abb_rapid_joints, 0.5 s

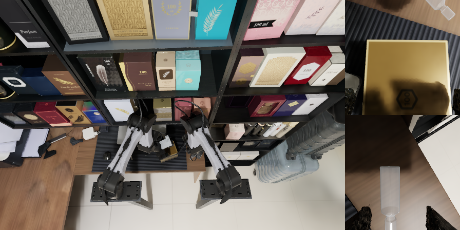R joints 23 184 75 29 16 54, 291 -163 70, 25 -20 -95, -53 -84 4, 53. L joints -21 181 73 42 26 45, 301 32 111, 17 -54 -82, -95 -31 1, 94. Camera -111 -24 1339, 47 1 -88, -2 -100 -2
T_ROB_R: MoveAbsJ [22.8,184.3,74.7,29.5,15.5,53.5], vmax, fine, tool0;
T_ROB_R: g_MoveTo 52.9;
T_ROB_L: MoveAbsJ [-21.0,181.2,72.7,41.6,25.7,45.5], vmax, fine, tool0;
T_ROB_L: g_MoveTo 94.0;

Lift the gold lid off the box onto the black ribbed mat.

T_ROB_R: g_MoveTo 52.0;
T_ROB_L: MoveAbsJ [-21.2,182.0,73.2,41.6,25.3,45.2], vmax, fine, tool0;
